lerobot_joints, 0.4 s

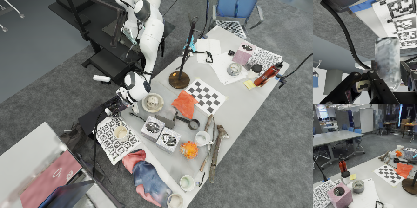R joints -14 78 -52 -76 -4 143 98, 395 -682 91, -45 -66 -61, 83 -56 0, 39. Camera 896 -793 1028, -29 35 -89, 76 64 0
{"j1.pos": -14.0, "j2.pos": 77.6, "j3.pos": -51.9, "j4.pos": -76.1, "j5.pos": -4.0, "j6.pos": 142.8, "j7.pos": 97.7, "grip.pos": 45}

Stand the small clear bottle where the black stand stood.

{"j1.pos": -14.4, "j2.pos": 78.1, "j3.pos": -52.0, "j4.pos": -75.4, "j5.pos": -4.0, "j6.pos": 143.1, "j7.pos": 97.6, "grip.pos": 0}
